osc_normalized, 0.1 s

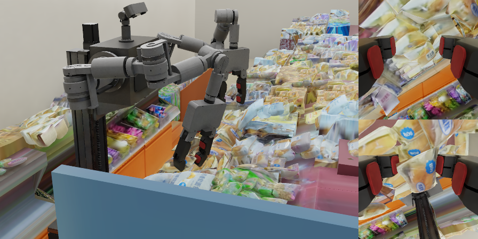R 353 -180 107, -27 -3 -96, -45 -88 16, 76. L 381 433 191, 0 -2 -100, -67 -74 1, 106. Camera 853 -1681 880, -32 88 -34, 94 34 0

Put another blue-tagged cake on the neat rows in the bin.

[-0.006, -0.004, -0.004, 0.002, 0.009, 0.003, -0.88, 0.000, 0.000, 0.000, 0.000, 0.000, 0.000, -1.00]
